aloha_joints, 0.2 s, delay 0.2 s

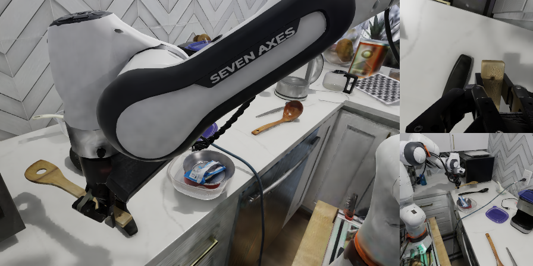R joints 25 2 13 -120 -2 124 31, 446 335 87, 1 0 -100, -13 99 0, 26. Camera 152 509 476, 47 -70 -53, -80 -59 6
[0.429, 0.039, 0.224, -2.093, -0.040, 2.163, 0.533, 0.29]

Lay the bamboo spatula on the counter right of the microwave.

[0.473, 0.188, 0.232, -2.014, -0.086, 2.220, 0.794, 0.00]
